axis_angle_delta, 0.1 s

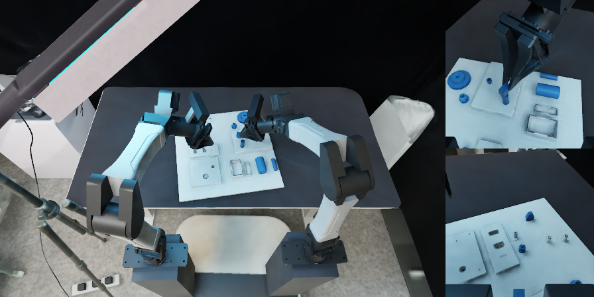R 387 -44 119, 28 82 -49, 95 -29 5, 9. L 323 79 185, 29 -79 -55, -94 -35 1, 35. Camera -194 41 917, 55 -1 -84, -2 -100 0

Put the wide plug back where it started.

right position: 2.8 -2.5 0.3; rotation: 0.05 0.21 -0.98 14.9; gripper: 0.0
left position: -0.3 4.3 0.4; rotation: 0.11 0.21 0.97 15.9; gripper: 3.4
